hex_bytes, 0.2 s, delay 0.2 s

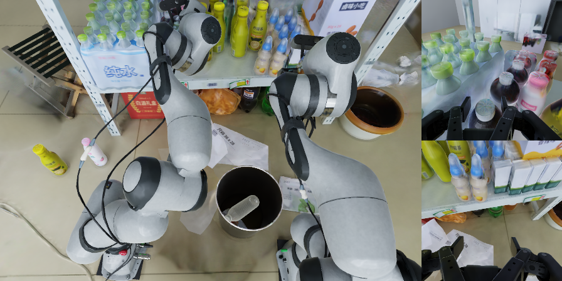R 300 618 622, 8 82 56, 99 0 -13, 80. L -158 591 877, -48 46 75, 84 0 54, 55. Camera 1138, 2 85 52, 100 -2 0

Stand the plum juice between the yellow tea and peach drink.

8008008008008008001C38008008007F77F1802DAA
